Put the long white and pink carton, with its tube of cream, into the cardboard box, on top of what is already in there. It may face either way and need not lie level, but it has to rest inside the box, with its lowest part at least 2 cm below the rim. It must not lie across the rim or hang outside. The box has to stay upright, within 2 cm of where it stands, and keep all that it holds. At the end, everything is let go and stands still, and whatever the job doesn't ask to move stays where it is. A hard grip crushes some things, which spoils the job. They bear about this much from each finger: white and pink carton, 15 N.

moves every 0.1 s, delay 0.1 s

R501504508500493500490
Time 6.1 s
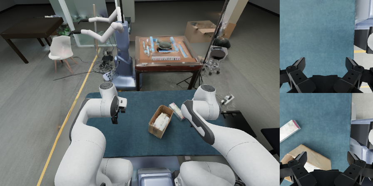C549 R588703352501600498497498400085e581615236 L460700359502600501498501400085e457616240

R502508516500485500490
R504515532500471500491
R507524546499460500500
R509532560497449500500
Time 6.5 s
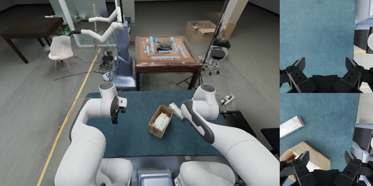C549 R588704358500600502518502402075e583613242 L460700359502600501498501400085e457616240

R511539569496443499500
R512544575495439498500
R513546577496438497500
R513548576496437497500
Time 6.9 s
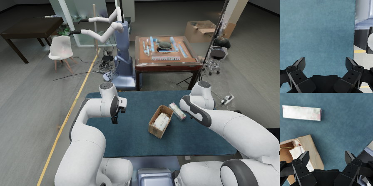C549 R590714376499600502571503429075e587609262 L460700359502600501498501400085e457616240

R513548575497437497500
R511550572497437498500
R508551571498437499500
R506556567498437500500
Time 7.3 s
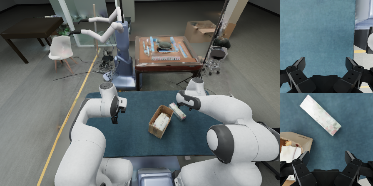C549 R594726395501600501599500487075e586610288 L460700359502600501498501400085e457616240

R505560564498437500500
R503561552498450500500
R502560542498463500500
R500552529499479501500
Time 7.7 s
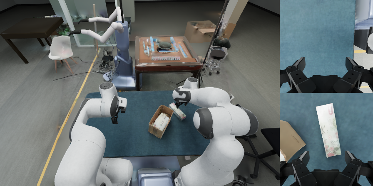C549 R595742410502600500591499542075e583617308 L460700359502600501498501400085e457616240

R499542519499489502500
R499526511500495502500
R499514507500498502500
R499506505
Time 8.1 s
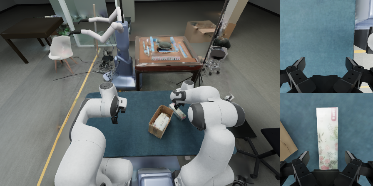C549 R595752414502600499587499549075e582622317 L460700359502600501498501400085e457616240

R499503504
R499503504
R499504503
R499504502
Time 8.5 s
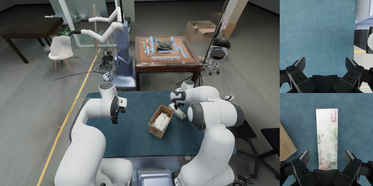C549 R595751414501600500587499549075e583622318 L460700359502600501498501400085e457616240

R500504502
R500504502
R500503502
R500502501
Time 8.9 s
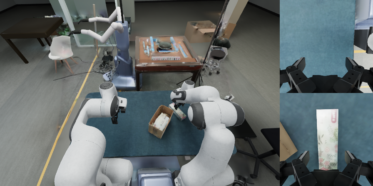C549 R595752415500600500587500550075e583623318 L460700359502600501498501400085e457616240

hold
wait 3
R500513499
R501524500
R501531500
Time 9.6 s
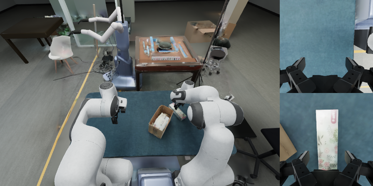C549 R595754415500600500587500550075e583624320 L460700359502600501498501400085e457616240

R501534499
R501530499
R500524500
R500517501
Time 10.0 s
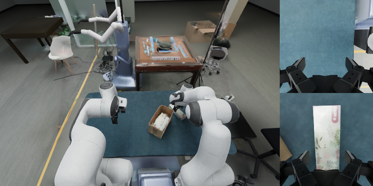C549 R595764414500600499587501550075e583627324 L460700359502600501498501400085e457616240

R500511502
R500508502
R500508502
R500509502
